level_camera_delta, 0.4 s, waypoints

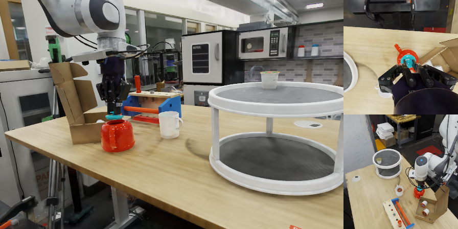R -195 164 703, -6 98 -17, -84 4 54, 27. Camera 288, -2 26 97, 100 6 0

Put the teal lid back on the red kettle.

R499508499500500500473
